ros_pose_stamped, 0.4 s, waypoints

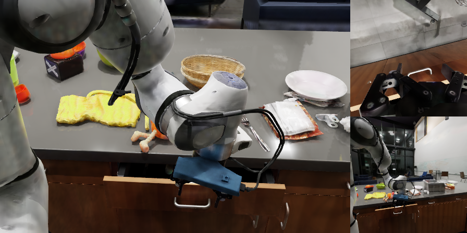R 399 -32 15, -9 11 -99, -42 90 14, 88. Camera -80 -388 688, 61 54 -58, 67 -74 0
pose: {position: {x: 0.3990, y: -0.0322, z: 0.0147}, orientation: {x: 0.217, y: -0.973, z: -0.064, w: 0.032}}
gripper: {position: 0.0879}

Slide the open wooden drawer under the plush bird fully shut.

pose: {position: {x: 0.3952, y: -0.0250, z: -0.0535}, orientation: {x: 0.317, y: -0.938, z: -0.097, w: -0.101}}
